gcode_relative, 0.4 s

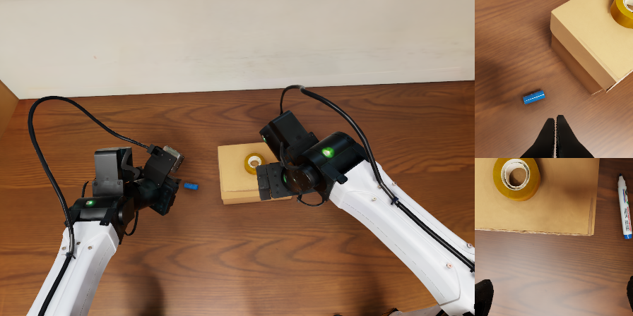R 315 -73 203, 33 4 -94, 15 -99 1, 91. L 340 177 169, 55 -42 -72, -59 -81 3, 0. Camera 43 31 792, 50 0 -87, -4 -100 -2

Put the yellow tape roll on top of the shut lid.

T1 G91 G1 X-0.6 Y0.4 Z0.0 A0.0 B0.0 C0.0 S91.8
